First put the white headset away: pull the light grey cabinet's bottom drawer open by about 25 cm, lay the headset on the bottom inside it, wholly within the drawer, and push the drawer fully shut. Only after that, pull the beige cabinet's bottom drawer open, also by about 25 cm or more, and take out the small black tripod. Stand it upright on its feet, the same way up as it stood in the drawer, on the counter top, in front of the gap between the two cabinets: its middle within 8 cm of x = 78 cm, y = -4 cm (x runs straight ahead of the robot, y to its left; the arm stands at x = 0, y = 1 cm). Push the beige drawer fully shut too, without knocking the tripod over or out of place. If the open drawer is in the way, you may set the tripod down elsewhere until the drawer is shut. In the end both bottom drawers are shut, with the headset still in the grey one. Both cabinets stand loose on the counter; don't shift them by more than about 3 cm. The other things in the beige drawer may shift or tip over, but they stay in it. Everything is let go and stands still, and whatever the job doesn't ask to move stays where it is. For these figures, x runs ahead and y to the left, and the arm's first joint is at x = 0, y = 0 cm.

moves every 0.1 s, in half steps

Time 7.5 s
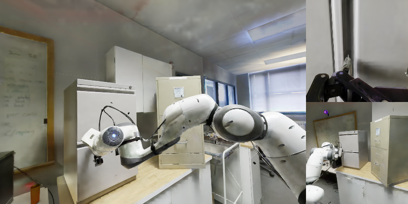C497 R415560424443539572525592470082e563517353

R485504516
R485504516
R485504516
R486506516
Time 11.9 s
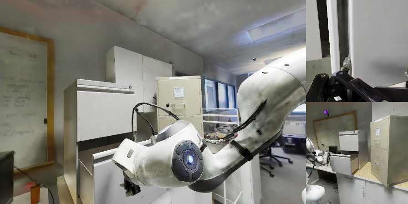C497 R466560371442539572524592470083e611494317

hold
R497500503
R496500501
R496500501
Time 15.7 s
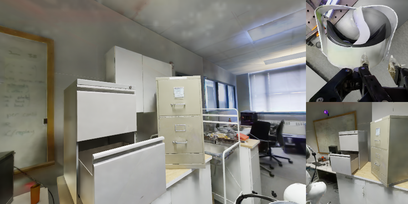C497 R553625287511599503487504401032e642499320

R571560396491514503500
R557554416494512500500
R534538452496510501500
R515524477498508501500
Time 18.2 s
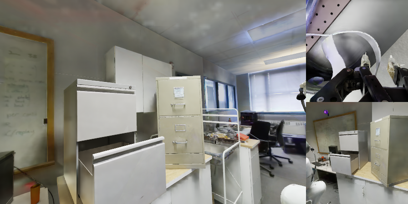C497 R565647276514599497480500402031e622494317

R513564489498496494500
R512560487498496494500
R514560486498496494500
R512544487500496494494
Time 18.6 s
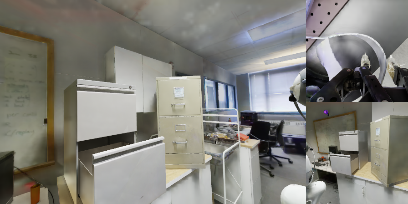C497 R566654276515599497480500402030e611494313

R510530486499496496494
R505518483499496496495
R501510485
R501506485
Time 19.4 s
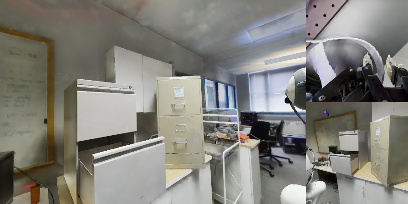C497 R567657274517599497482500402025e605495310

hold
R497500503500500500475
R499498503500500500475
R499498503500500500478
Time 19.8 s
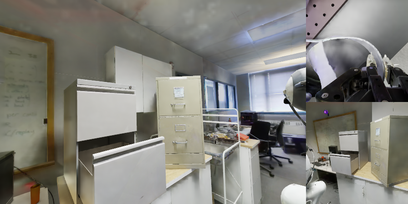C497 R567657275517598497482500402010e604495310

R501498502500500500487
R501498502500500500493
R498496501501500502495
R498496501501500502495
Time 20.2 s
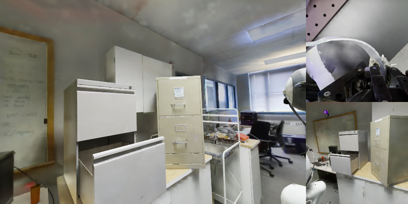C497 R567657275517598497482500402005e604495310

R498496501501500502495
hold
hold
hold
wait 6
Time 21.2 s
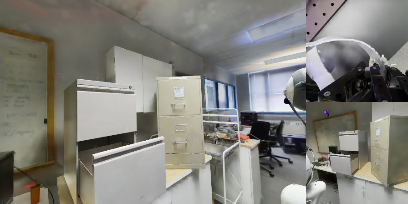C497 R566657274517599497482500402005e604495310

hold
R503500503
R503502503
R503502503
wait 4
R496470495
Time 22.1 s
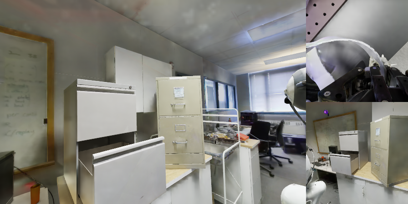C497 R567657275516599497482500402005e606495311

R490440489
R478402487
R465372485
R448354502498504505495
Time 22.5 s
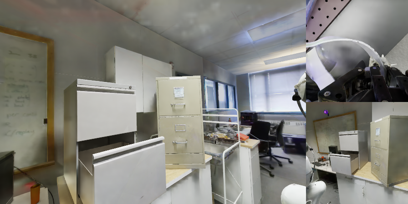C497 R565647273518598498482501402005e619494315

R438346518498506507495
R423342551500510511495
R412338574500512513495
R404340592500516513495
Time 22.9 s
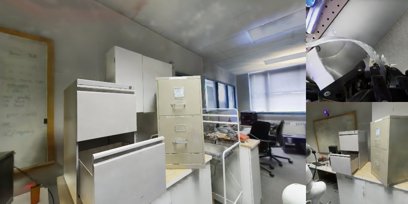C497 R554626281513599499476502403005e640498320

R401342602498516513495
R399344604498514513495
R399344604498512511495
R399344604498510511495
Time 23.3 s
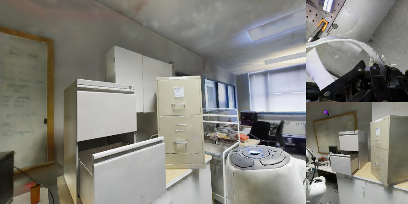C497 R541606298504600499465501406005e650503319

R399342604500510511495
R400340606500510511495
R400340606500510511495
R403338607500510511495
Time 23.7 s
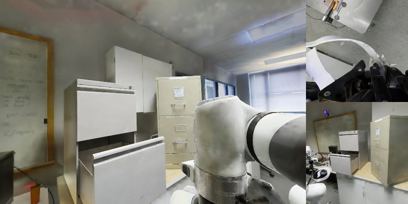C497 R528584314496600501456499410005e650503316

R401338608500508511495
R401340610501508508495
R398340611501508508495
R398340613501510508495
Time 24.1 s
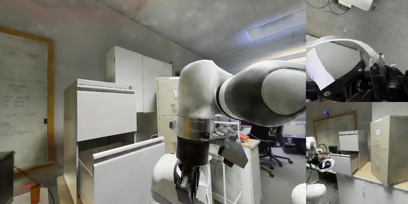C497 R517562329487599503448496415005e645501314

R397338616501510508495
R398338618501510508495
R396338618501510508495
R390344625501508508495
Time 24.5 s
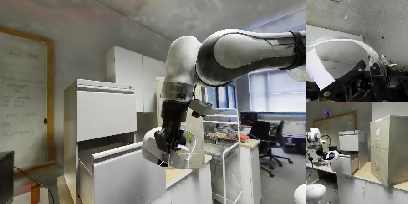C497 R507539345480598506440493420005e635497316

R383352629501508508495
R370380636503506508495
R360404642504502505495
R350442645505498502495
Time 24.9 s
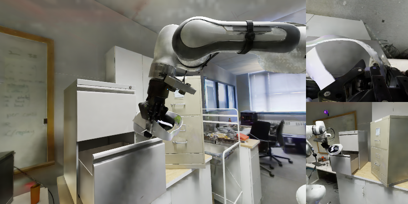C497 R494521362474596509434489425005e619494321

R342470646504496501495
R340496645506494498495
R337510644506492498495
R337516644506490498495
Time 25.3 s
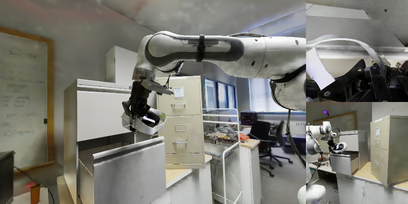C497 R476520380473596511433490427005e598495330

R339518643508490499495
R357518628506490500495
R374516611506488500495
R409510577506488500495
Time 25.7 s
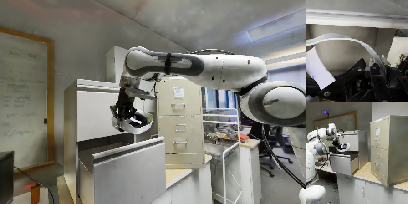C497 R459523396473595513432491427005e579502339

R437504550504488501495
R460502529504488499495
R473500518504488499495
R478502516504490499495
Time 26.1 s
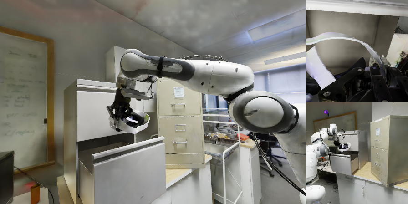C497 R455522399473595513433491426005e572507343

R478506516504490499495
R478508516504490499495
R481504513503492501495
R486496509
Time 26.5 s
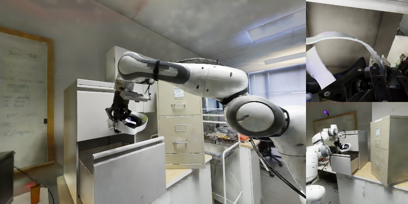C497 R453525401474596513436493424005e569509345

R494488502
R499486496
R504488492
R504496492
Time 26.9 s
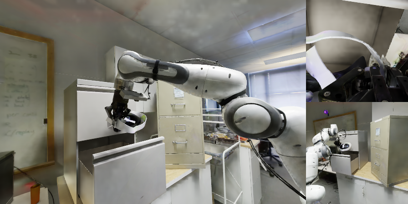C497 R452523401472595514437493423005e568510345

R504502494
R505504496
R506504498
R506504498
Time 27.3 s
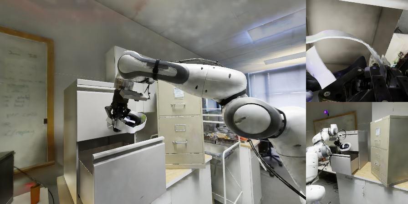C497 R452523401472595513437492423005e568510345

R506504498
R505502496
R505500496
R504498499
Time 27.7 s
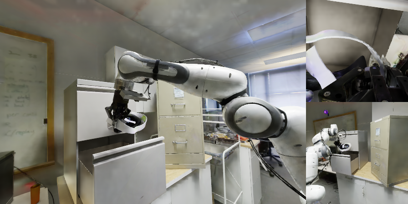C497 R453523401472595513437492423005e568510345

hold
hold
hold
R496500501
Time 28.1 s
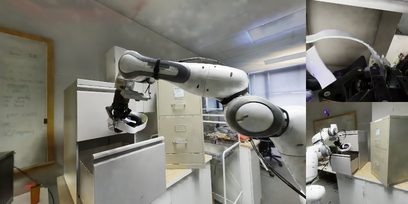C497 R453523401472595513437492423005e569509344

R494500502
R494500502
R494500502
R494500502
R497532503499502496495
R498566505497502492495
R501606508493502488495
R506630511492502484495
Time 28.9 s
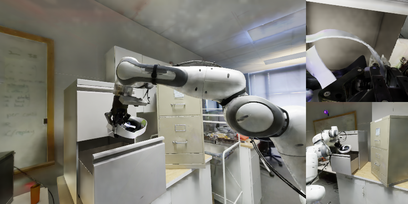C497 R452533401476596511436493423005e569509345

R509642512491502482495
R509644514491500482495
R499634522490500484495
R489624529488500485495
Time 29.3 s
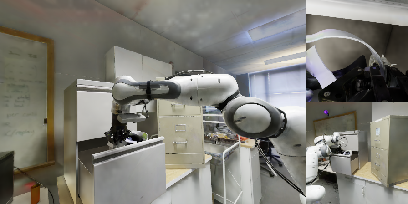C497 R453554403486599507435496424005e567511346

R474612539488498490495
R462604548488496491495
R453598551487496494495
R446596551485496495495
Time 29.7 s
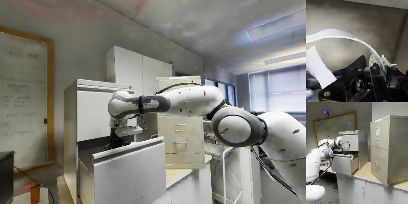C497 R450571408491600501435494424005e561518351

R457596539483496493495
R469596526481496494495
R483590512482496496495
R494584502480498497495
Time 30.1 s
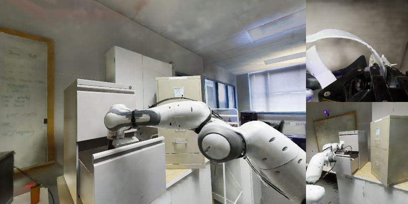C497 R446587412493600493435491425005e554529357

R499564498485498499495
R497548499489498500495
R497538499492498501495
R499536496494498502495
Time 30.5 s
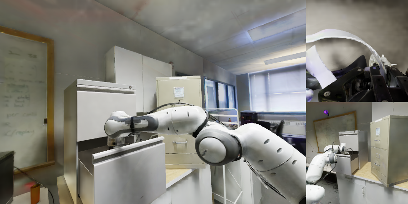C497 R446595412494599489435488425005e552532359

R499526496
R501516497
R505508496
R507508495
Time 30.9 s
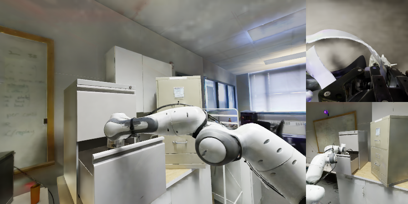C497 R445597412493599490435488425005e552532359

R507508495
R507508495494498500495
R507508495
R507508495
R505508496
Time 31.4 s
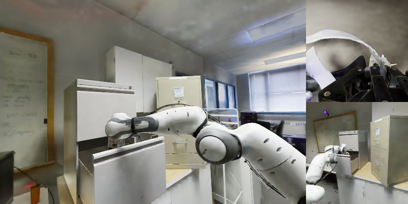C497 R445596412493599488436486425005e553532359

R505508496
R502508495
R503508497
R501506497
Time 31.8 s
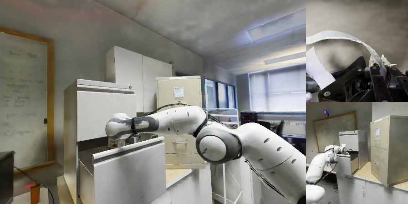C497 R446597412493599487436486425005e553531359

R501504497
R500504500
hold
R500504500499500498524
R500502500499500498524
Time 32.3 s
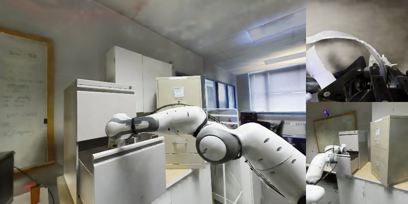C497 R446597412493599487436485425010e553531359

R500502500499500498523
R499498503502500499514
R498494507502500499506
R499494509
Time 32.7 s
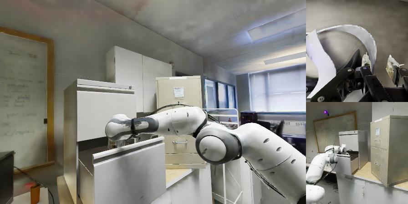C497 R446598411494599486436485425029e553532360

R499494509
R498496507
R499498504
hold
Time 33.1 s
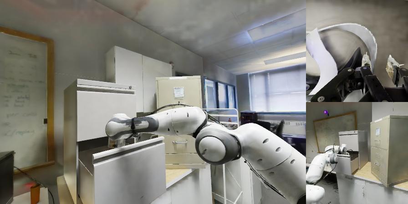C497 R446597411493599486436485425029e553532360

hold
hold
R501474504506500498500
R499444504510500498500
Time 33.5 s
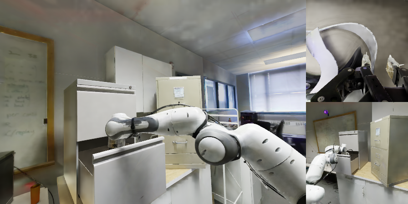C497 R446596412494599487436486424029e553532360

R499416503515502499500
R497398499515502501500
R500382494517504505500
R504368492518506508500
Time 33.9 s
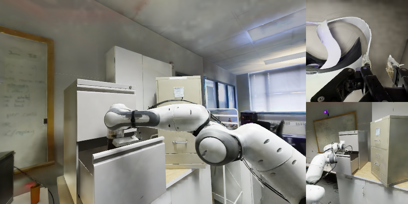C497 R445582413492600495437491423029e553531358

R509348490520506514492
R514334486521506518492
R530332472522506520489
R543336461525506521495
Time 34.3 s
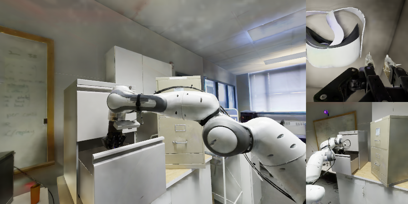C497 R445557412483598506437494422017e558522353

R571364436524506519490
R597390414521506516494
R625422393519506512489
R645444382517504511494
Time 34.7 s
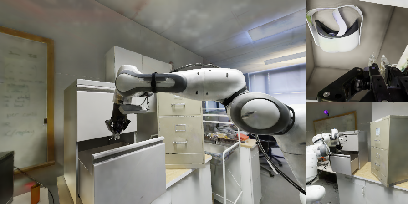C497 R453536404475595518436498423005e575506342

R658478377519500517492
R666512376520496520500
R660572389521492524500
R656642397521490522500
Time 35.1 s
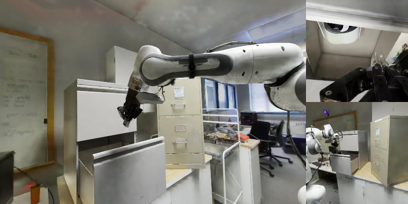C497 R469522392461587529438498422000e601495329

R615704424516492515500
R583738447512494510500
R555730463509496507500
R530678478508498510500
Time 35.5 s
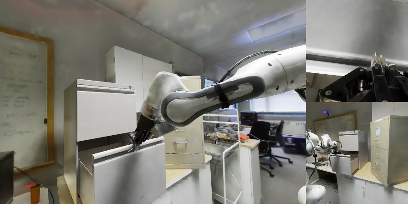C497 R478550388456583533441501420000e616493322

R522600484505500509500
R518544485503500509500
R513512483503500508500
R513502483503502508500
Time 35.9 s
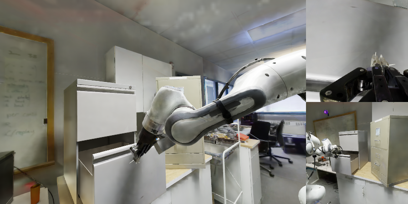C497 R478559388455582534441501419000e617493322

R513502483502502506500
R513504483502502506500
R514506484
R513508489
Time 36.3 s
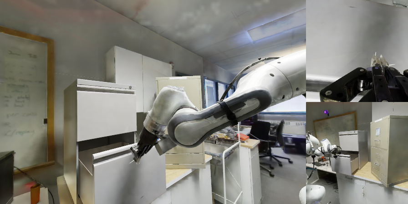C497 R479558386453581535441500420000e618494321

R511506494
R504504501
hold
R497500503
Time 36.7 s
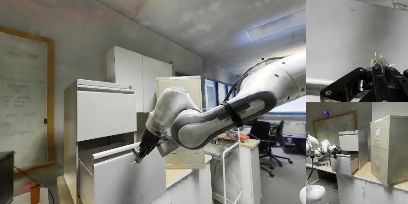C497 R481559386453581535440500420000e620494320

R494500502
R494500502
R494500502
R494500502
R494500502
R494500502
R494500502
R494500502
R494500502
R496500501
hold
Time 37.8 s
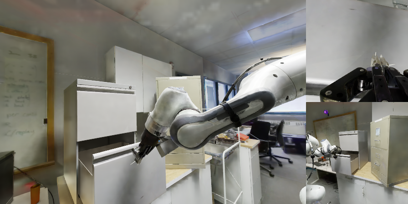C497 R480559386453581535440500420000e619494320

hold
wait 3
R496500506
R488500513
R481500519
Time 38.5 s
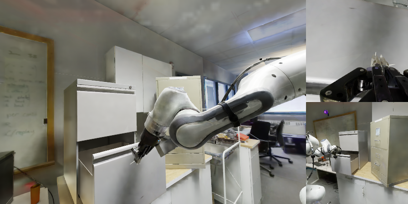C497 R479559386453581535440500420000e618494320

R477500525
R477500530
R477500532
R470500536
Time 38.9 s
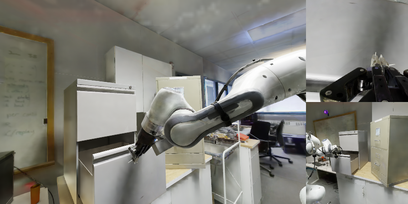C497 R476559389453581536440500420000e614493322

R464500543
R448500561
R429500581
R408500603500496500500
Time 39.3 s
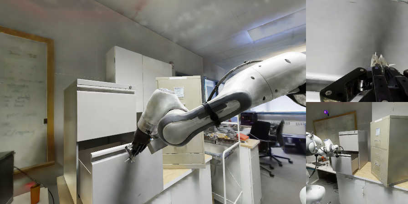C497 R471559394454581536440501420000e608494326

R392500620
R383500629
R378500633
R378500633
